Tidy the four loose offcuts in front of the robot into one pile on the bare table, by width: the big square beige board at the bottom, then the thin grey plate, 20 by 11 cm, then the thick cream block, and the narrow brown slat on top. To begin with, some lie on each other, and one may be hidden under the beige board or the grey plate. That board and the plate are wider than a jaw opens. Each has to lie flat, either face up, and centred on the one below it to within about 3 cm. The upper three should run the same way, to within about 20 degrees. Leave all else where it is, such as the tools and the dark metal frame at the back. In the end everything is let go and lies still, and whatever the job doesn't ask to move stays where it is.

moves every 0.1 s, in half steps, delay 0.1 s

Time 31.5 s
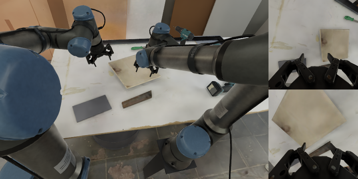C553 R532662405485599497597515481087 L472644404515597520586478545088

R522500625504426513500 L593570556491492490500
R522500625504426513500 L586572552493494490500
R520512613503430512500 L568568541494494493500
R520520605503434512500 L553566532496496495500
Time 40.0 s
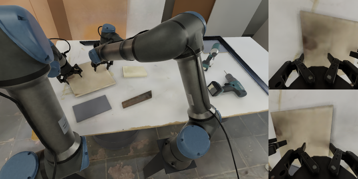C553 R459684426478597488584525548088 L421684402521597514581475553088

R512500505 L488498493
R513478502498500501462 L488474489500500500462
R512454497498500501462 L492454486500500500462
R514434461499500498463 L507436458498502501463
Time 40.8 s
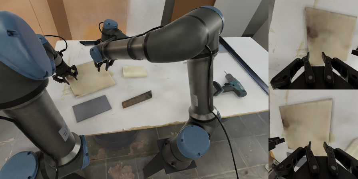C553 R465672413480597488585523547049 L422673388520597512583477551050

R525494364503504495500 L538490379499506504500
R525498364503504495500 L540500378499508504500
R525498364503504497500 L538504379497508505500
R524508374503502497500 L535512390497506505500
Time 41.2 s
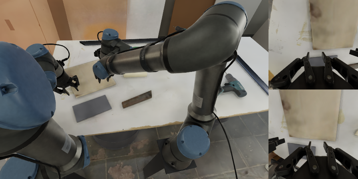C553 R469671388483598490587520546049 L429672366518598510586480548050

R523520385503502495500 L531518397497504505500
R517536414 L523530422
R512540434 L518536441
R507544460 L512540463
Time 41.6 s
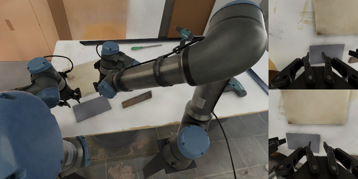C553 R473675369485598492588517545049 L435675349515599508587483546050

R506544469 L508538471
R504528484 L504524484
R502514491 L502512491
hold
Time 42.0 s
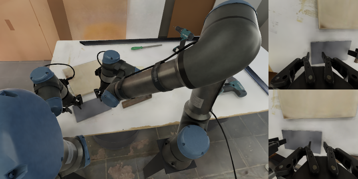C553 R474681365485598492588517545049 L436681345515599508587483546050

hold
R504506491 L506504492
R508512483 L512508484
R506518486 L511516486
R500520494 L507520494
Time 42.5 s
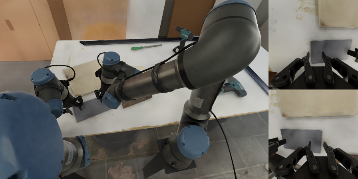C553 R475682363485599492588517545049 L437682343515599508587483546050

R498518499 L504518501
R497516497 L504512501
R497510497 L505508503
R497510497 L504508501
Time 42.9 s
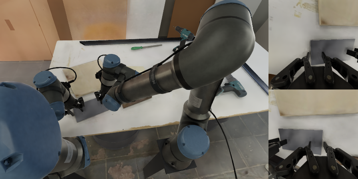C553 R474685363485598492588517545049 L438685343515599508587483546050

R497506497 L506506500
R497504497 L504504501
R494502495 L505500503
R495502497 L506500505
